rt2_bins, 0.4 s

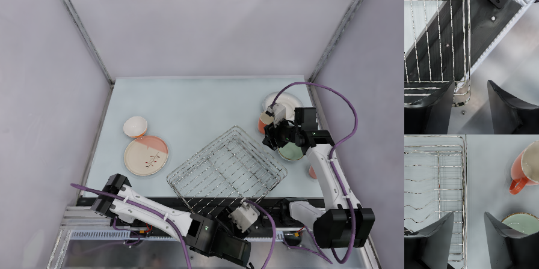R 270 -230 187, 54 49 -68, 65 -76 -4, 42. L -67 -58 169, 40 -47 -79, -77 -64 -1, 46. Camera -176 11 955, 52 2 -86, 1 -100 -2

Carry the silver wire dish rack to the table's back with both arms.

0 129 129 122 127 127 128 129 128 128 128 128 128 128 122
